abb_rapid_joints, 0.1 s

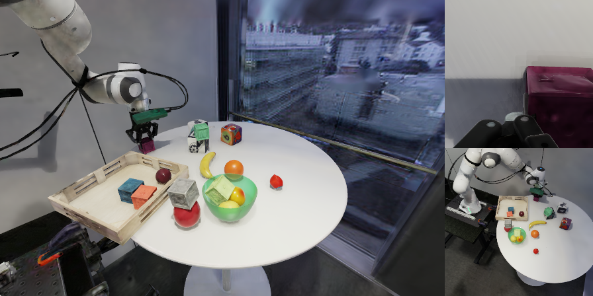R joints 25 36 10 -106 -6 142 -53, 531 373 31, 1 2 -100, -100 -4 -1, 45. Camera 260 -417 429, 60 64 -48, 72 -69 -1
MoveAbsJ [25.4,35.6,9.9,-105.6,-6.3,142.2,-52.7], vmax, fine, tool0;
g_MoveTo 44.8;

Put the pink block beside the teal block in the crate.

MoveAbsJ [25.9,35.5,9.4,-104.6,-6.9,140.1,-52.2], vmax, fine, tool0;
g_MoveTo 5.0;
